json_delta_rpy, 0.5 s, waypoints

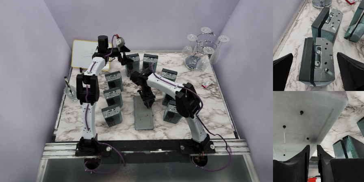R 251 -28 66, -7 -7 -99, 34 -94 5, 17. L 559 84 193, 22 -96 -15, -97 -23 0, 90. Camera -146 61 940, 50 -1 -87, -2 -100 1

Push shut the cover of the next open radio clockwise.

{"right": {"position": {"x": 14.1, "y": 15.8, "z": 10.8}, "rotation": {"roll": 3.9, "pitch": -3.8, "yaw": 1.4}, "grip": 0.19}, "left": {"position": {"x": -4.8, "y": -2.1, "z": -0.7}, "rotation": {"roll": -0.5, "pitch": 0.8, "yaw": -2.0}}}
